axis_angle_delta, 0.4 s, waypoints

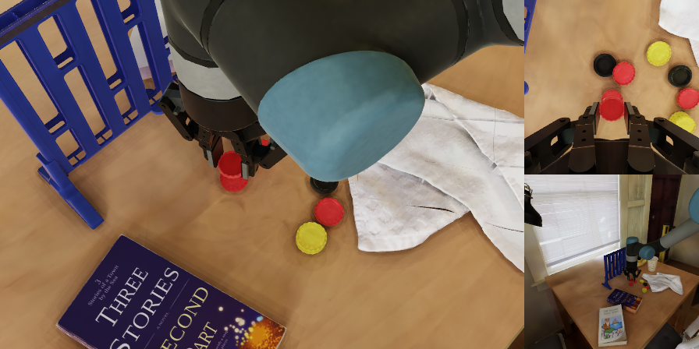R 636 73 52, 0 0 -100, -88 -48 0, 29. Camera 414 219 536, 35 -29 -89, -63 -77 1

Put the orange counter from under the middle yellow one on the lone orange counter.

position: 0.0 -0.1 -2.0; rotation: -0.77 -0.20 -0.61 0.1; gripper: 0.0
